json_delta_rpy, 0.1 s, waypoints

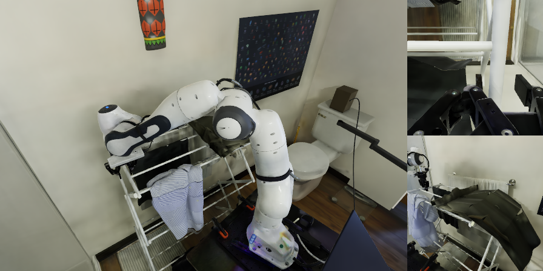R 565 319 231, 2 2 -100, 20 98 3, 41. Camera -177 556 964, 56 -57 -60, -71 -70 0

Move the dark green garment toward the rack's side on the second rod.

{"arm": {"position": {"x": 7.1, "y": 0.0, "z": 15.0}, "rotation": {"roll": -1.2, "pitch": 1.3, "yaw": 0.7}, "grip": 0.65}}
